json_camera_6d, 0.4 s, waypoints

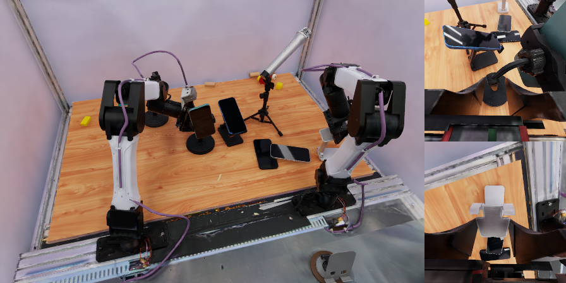R 437 -29 970, 51 62 59, -4 70 -71, 65. L -44 -63 1014, 94 25 22, -3 72 -70, 46. Camera 779, 0 -71 -70
{"right": {"position": [0.437, -0.029, 0.970], "rotation": [0.857, -0.343, -0.384, -0.037, 0.702, -0.711], "gripper": 0.065}, "left": {"position": [-0.044, -0.063, 1.014], "rotation": [0.329, -0.652, -0.683, -0.025, 0.717, -0.697], "gripper": 0.046}}

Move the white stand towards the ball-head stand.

{"right": {"position": [0.437, -0.030, 0.968], "rotation": [0.857, -0.340, -0.386, -0.037, 0.708, -0.705], "gripper": 0.025}, "left": {"position": [-0.064, -0.066, 1.012], "rotation": [0.354, -0.649, -0.673, -0.016, 0.716, -0.698], "gripper": 0.046}}
